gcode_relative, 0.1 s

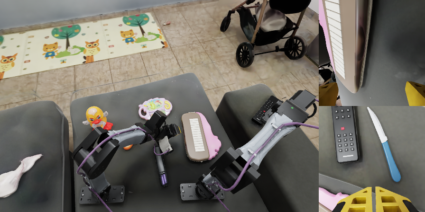R 211 -507 278, 29 -40 -87, -80 -60 1, 0. L 257 -106 70, 14 -67 -73, -19 71 -68, 73. Camera -109 -17 935, 54 -3 -84, -3 -100 1

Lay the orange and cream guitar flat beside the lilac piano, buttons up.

T2 G91 G1 X3.4 Y7.0 Z-1.7 A0.9 B2.4 C2.9 S71.6
